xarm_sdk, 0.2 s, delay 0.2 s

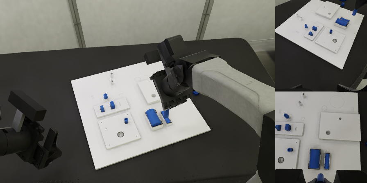R 324 -161 116, 49 13 -86, 24 -97 -1, 13. L 245 173 123, 50 -57 -65, -75 -67 2, 73. Camera -121 -5 711, 66 -10 -75, -16 -99 -1
right.set_servo_cartesian([323.5, -161.1, 116.1, -179.5, -30.5, 13.8])
right.set_gripper_position(152)
left.set_servo_cartesian([245.0, 172.7, 122.9, 178.5, -49.2, -47.1])
left.set_gripper_position(839)

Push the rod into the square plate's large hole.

right.set_servo_cartesian([316.0, -39.1, 93.0, -179.9, -29.7, 32.9])
right.set_gripper_position(0)
left.set_servo_cartesian([245.1, 172.6, 122.9, 178.5, -49.2, -47.0])
left.set_gripper_position(840)
